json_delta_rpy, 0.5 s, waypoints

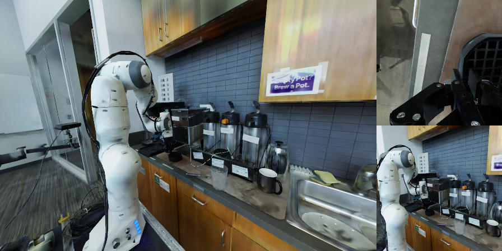R 436 202 218, 6 -5 -100, 99 14 6, 18. Camera -151 -490 625, 75 63 -19, 64 -77 -2

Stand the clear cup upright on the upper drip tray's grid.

{"arm": {"position": {"x": -12.9, "y": -103.2, "z": 70.3}, "rotation": {"roll": -0.5, "pitch": 0.0, "yaw": 1.0}, "grip": 0.20}}
